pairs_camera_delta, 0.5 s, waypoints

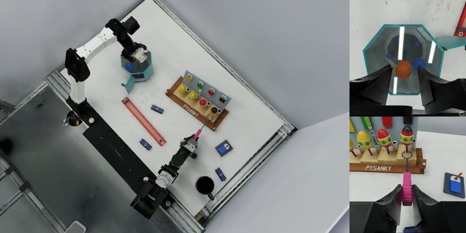R 105 106 1390, 59 -75 30, 80 58 -13, 17. L -204 -308 1430, 39 50 77, -64 75 -17, 53. Camera 1487, 0 -22 -98

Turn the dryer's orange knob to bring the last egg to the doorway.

R: position x=-23 y=+29 z=-17 rotation rx=-1.6 ry=-1.2 rz=+0.3 grip=-17 | L: position x=-26 y=+22 z=-37 rotation rx=+0.1 ry=-0.5 rz=-2.4 grip=-12
